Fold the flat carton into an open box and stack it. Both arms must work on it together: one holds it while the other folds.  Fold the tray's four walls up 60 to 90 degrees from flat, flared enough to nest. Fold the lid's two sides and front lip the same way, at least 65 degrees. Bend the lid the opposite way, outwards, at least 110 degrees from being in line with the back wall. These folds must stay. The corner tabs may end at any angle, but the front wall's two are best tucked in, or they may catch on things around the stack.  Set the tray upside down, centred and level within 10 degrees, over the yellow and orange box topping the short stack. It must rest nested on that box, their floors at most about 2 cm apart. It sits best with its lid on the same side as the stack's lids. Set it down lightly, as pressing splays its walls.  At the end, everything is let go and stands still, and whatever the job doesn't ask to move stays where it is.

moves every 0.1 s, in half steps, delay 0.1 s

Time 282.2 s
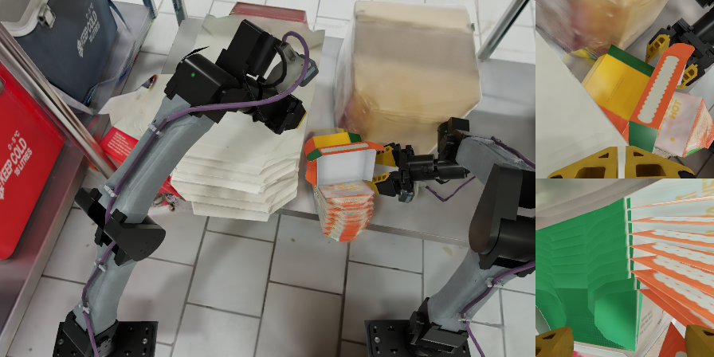C564 R556691350413547517473485405055 L515642355562574527560476424000

R507498507510500490500
R505498505508500491500
R504500503505500495500
hold
R500504498
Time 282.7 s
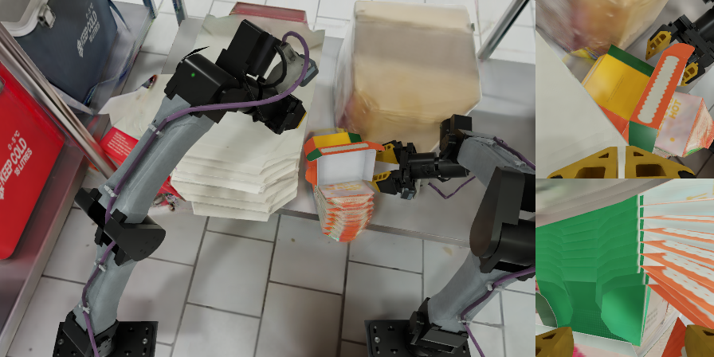C564 R557690351415549520472490404055 L515642355562574527560476424000

hold
hold
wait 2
R498500502500500500495
R496502501500500500495
R494502501500500500490
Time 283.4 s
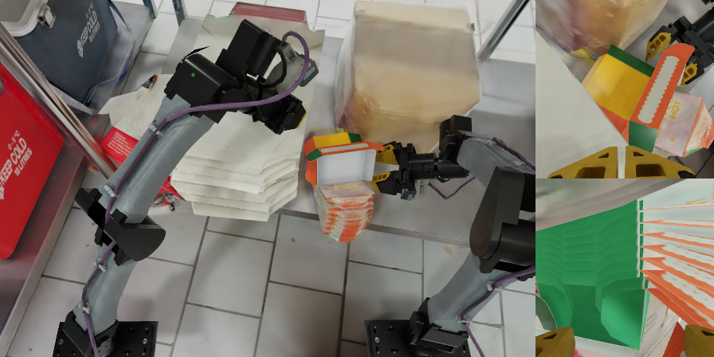C564 R556690351415549520472490404051 L515642355562574527560476424000

R494502499500500500493
R496502499500502500491
R496500501500502500495
R496502501500502500493
R497502504500500500495
